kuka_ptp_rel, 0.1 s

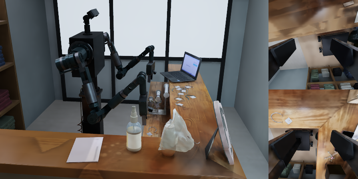R joints -72 76 99 -115 16 131 -2, 430 -388 -13, 6 2 -100, 1 -100 -2, 71. L joints -110 -86 106 -114 -11 134 -11, 424 412 -15, -3 3 -100, -17 -98 -2, 70. Camera 518 -1837 712, -10 93 -34, 99 10 0

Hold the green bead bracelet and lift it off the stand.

R: PTP_REL {A1 -1.19, A2 2.03, A3 -2.87, A4 -2.31, A5 -1.44, A6 -2.39, A7 1.78}
R: GRIP(60.5)
L: PTP_REL {A1 -1.73, A2 0.32, A3 3.06, A4 0.40, A5 -2.49, A6 -0.14, A7 5.08}
L: GRIP(60.4)
